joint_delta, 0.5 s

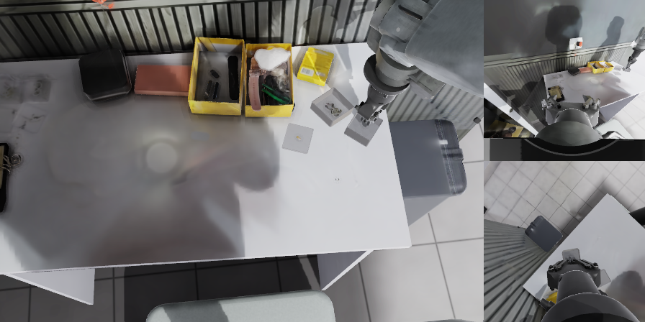R joints 63 74 -146 83 -67 33 29, 520 -278 19, 0 -1 -100, -70 72 -1, 4. L joints 133 -48 -112 -122 -52 35 49, 297 449 200, 75 -32 -58, -38 -93 2, 89. Camera 112 4 915, 36 -3 -93, -9 -100 0

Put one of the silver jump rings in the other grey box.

R498499501500501498499496 L500500500500500500500501
